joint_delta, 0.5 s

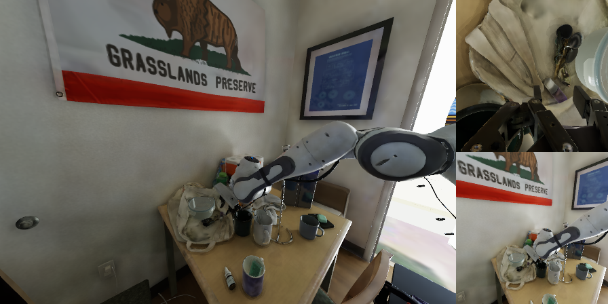R joints 13 49 -2 -84 9 157 84, 801 165 116, 39 13 -91, 90 14 41, 44. Camera 259 574 591, 77 -60 -22, -61 -79 2

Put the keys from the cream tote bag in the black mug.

R442581562602528508436499
